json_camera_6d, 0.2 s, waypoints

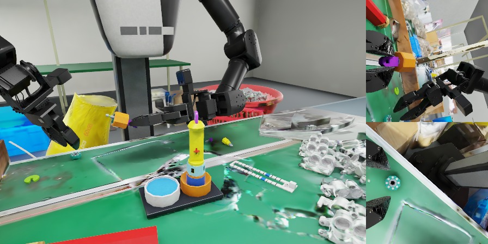R -361 77 715, 20 71 67, 90 14 -41, 49. L -141 4 622, -87 21 -45, -47 -3 88, 18. Camera 366, -2 -94 -34
{"right": {"position": [-0.361, 0.077, 0.715], "rotation": [0.387, -0.686, 0.616, 0.901, 0.140, -0.411], "gripper": 0.049}, "left": {"position": [-0.141, 0.004, 0.622], "rotation": [-0.172, -0.978, -0.121, -0.469, -0.026, 0.883], "gripper": 0.018}}

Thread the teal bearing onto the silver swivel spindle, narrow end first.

{"right": {"position": [-0.359, 0.087, 0.722], "rotation": [0.389, -0.686, 0.615, 0.900, 0.141, -0.412], "gripper": 0.049}, "left": {"position": [-0.141, 0.003, 0.622], "rotation": [-0.166, -0.978, -0.124, -0.458, -0.035, 0.888], "gripper": 0.002}}
